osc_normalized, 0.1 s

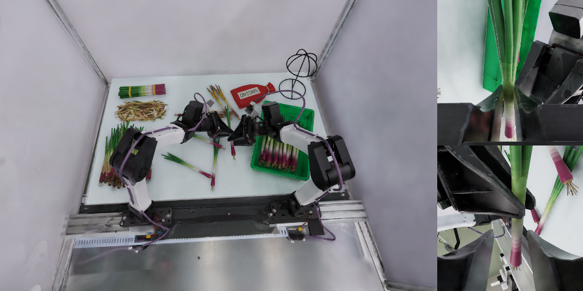R 274 -59 138, 14 90 -42, 3 -42 -90, 42. L 320 -51 128, 23 -87 -43, 2 -44 90, 13. Camera -169 13 963, 45 -1 -89, -5 -100 -1

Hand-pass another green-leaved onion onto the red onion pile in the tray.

[0.000, 0.000, 0.000, 0.000, 0.000, 0.000, 0.02, 0.000, 0.000, 0.000, 0.000, 0.000, 0.000, 0.74]
